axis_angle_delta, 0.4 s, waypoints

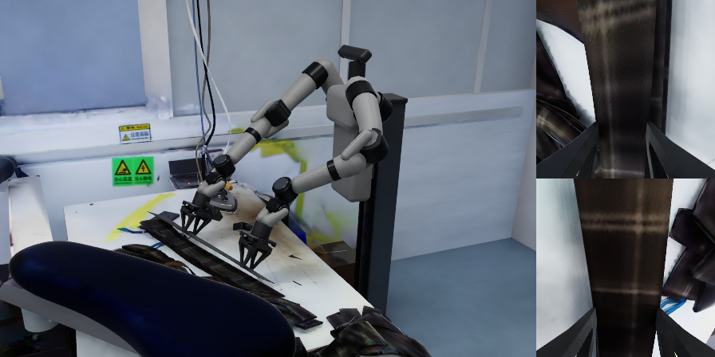R 619 49 66, 45 18 -88, 81 33 48, 46. L 506 334 65, 45 16 -88, -84 -26 -48, 37. Camera 918 1636 837, -32 -88 -34, -94 34 0

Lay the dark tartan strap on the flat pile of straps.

right position: 1.9 -0.3 0.2; rotation: 0.36 -0.93 0.05 2.2; gripper: 0.1
left position: 1.7 -0.4 0.0; rotation: 0.37 -0.93 0.08 2.3; gripper: 0.0
